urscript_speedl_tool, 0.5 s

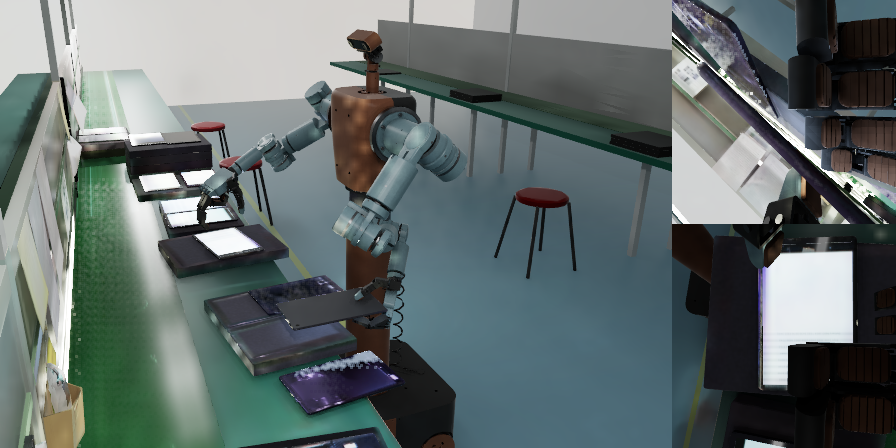R -368 719 2060, 44 89 9, 89 -45 7, 111, tips -77 -53 120, -109 -178 111, -85 -191 107, -14 -82 62, 5 -92 52. L 45 789 1532, -98 -18 4, -18 88 -44, 7, tips -73 84 99, -71 112 107, -39 94 85, -12 82 61, 8 92 53. Base. Camera 858, 0 34 94, 100 0 0

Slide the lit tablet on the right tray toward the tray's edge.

speedl(in_tool([-0.027, -0.111, 0.092, 0.02, 0.00, 0.01]), a=5) # right
rq_move(56) # right
set_thumb([0.000, 0.000, 0.000]) # right
set_index([-0.001, -0.002, -0.001]) # right
set_middle([-0.002, -0.003, -0.002]) # right
set_ring([0.000, 0.000, 0.000]) # right
set_little([0.000, 0.000, 0.000]) # right
speedl(in_tool([0.013, 0.074, 0.014, -0.11, -0.25, 0.00]), a=5) # left
rq_move(255) # left
set_thumb([-0.002, 0.000, 0.001]) # left
set_index([0.000, 0.000, 0.000]) # left
set_middle([0.000, 0.000, 0.000]) # left
set_ring([0.000, 0.000, 0.000]) # left
set_little([0.000, 0.000, 0.000]) # left
set_base([0.000, 0.000, 0.002])
